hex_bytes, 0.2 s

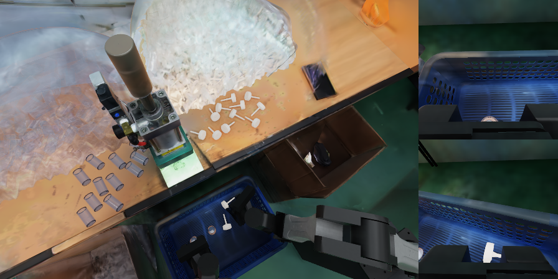R 78 877 52, -70 58 42, 65 24 72, 9. L -55 858 -62, -39 60 70, 88 3 47, 26. Camera 716, 0 93 36, 100 0 0

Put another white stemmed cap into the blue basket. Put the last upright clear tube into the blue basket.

8087FE7FC7F78027FBFFF8008008007FA7F1813FFF
